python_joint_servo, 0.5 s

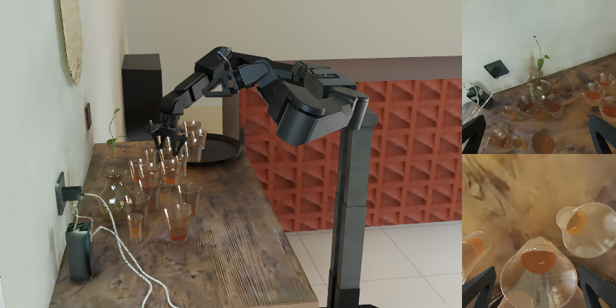R joints -97 22 113 -75 -105 -7 62, 555 -86 70, 13 13 -98, 68 -73 -1, 81. L joints 104 -54 -82 135 48 61 -82, 424 225 358, 93 1 -36, -11 -95 -30, 99. Camera 506 1788 737, -9 -94 -34, -100 10 0
right.servo_j([-1.696, 0.385, 1.966, -1.311, -1.825, -0.121, 1.089])
right.gripper.move(0.081)
left.servo_j([1.807, -0.948, -1.425, 2.354, 0.835, 1.062, -1.439])
left.gripper.move(0.099)

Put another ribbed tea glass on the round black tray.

right.servo_j([-1.721, 0.387, 1.955, -1.325, -1.836, -0.132, 1.113])
right.gripper.move(0.060)
